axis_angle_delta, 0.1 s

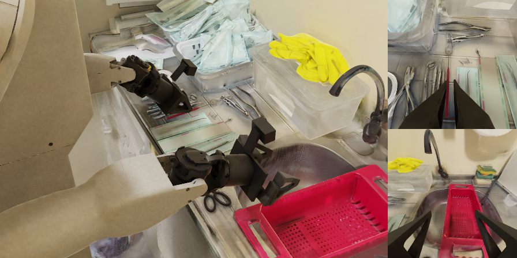R 446 -243 148, 94 2 -35, 2 -100 1, 89. L 420 143 24, 67 3 -74, 6 -100 1, 14. Camera 21 -757 813, 32 68 -66, 91 -42 0

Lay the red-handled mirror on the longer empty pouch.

right position: 0.0 0.0 0.0
left position: 0.1 0.2 -0.2; rotation: 0.86 -0.50 0.15 0.8; gripper: 1.4
